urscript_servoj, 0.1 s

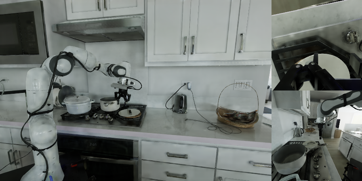R joints 6 3 6 -104 4 102 -24, 537 132 171, -11 5 -99, -55 83 10, 57. Camera 47 -817 473, 55 82 -17, 83 -56 -1
servoj([0.1000, 0.0596, 0.1114, -1.8224, 0.0665, 1.7844, -0.4139])
rq_move(87)

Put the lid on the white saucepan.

servoj([0.1257, 0.2939, 0.1488, -1.5388, -0.0173, 1.7986, -0.7139])
rq_move(95)
